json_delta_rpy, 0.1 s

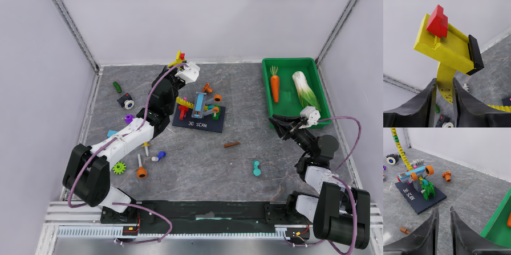R 296 -233 202, 75 64 14, 65 -76 0, 13. L 443 134 300, 99 -14 0, -10 -75 -66, 20. Camera -149 24 948, 48 4 -88, 1 -100 -4

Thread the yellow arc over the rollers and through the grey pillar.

{"left": {"position": {"x": 0.7, "y": 4.6, "z": -6.7}, "rotation": {"roll": -3.5, "pitch": 0.7, "yaw": 0.0}, "grip": 0.05}}
